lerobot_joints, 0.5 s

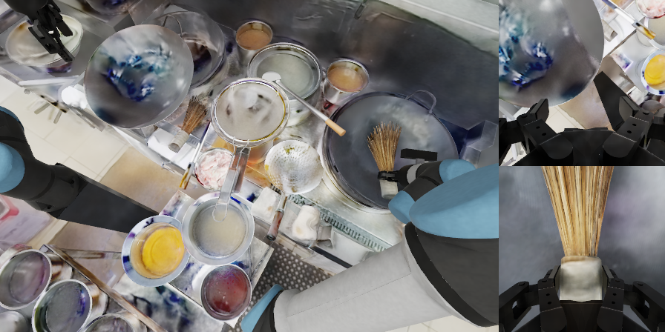R joints -202 -53 113 -162 -78 -43, 624 -495 141, 27 12 -96, 38 -92 -1, 48. L joints -205 -116 115 -90 -90 17, 337 443 499, 1 0 -100, -66 -75 -1, 85. Camera 140 -200 929, 32 19 -93, 51 -86 0
{"right_j1.pos": -201.7, "right_j2.pos": -52.9, "right_j3.pos": 113.4, "right_j4.pos": -162.5, "right_j5.pos": -77.9, "right_j6.pos": -42.6, "right_grip.pos": 56, "left_j1.pos": -204.5, "left_j2.pos": -115.7, "left_j3.pos": 115.1, "left_j4.pos": -89.7, "left_j5.pos": -89.9, "left_j6.pos": 16.6, "left_grip.pos": 100}

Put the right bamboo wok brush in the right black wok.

{"right_j1.pos": -201.4, "right_j2.pos": -52.7, "right_j3.pos": 113.4, "right_j4.pos": -162.9, "right_j5.pos": -78.5, "right_j6.pos": -42.4, "right_grip.pos": 82, "left_j1.pos": -204.5, "left_j2.pos": -115.7, "left_j3.pos": 115.1, "left_j4.pos": -89.7, "left_j5.pos": -89.9, "left_j6.pos": 16.6, "left_grip.pos": 100}
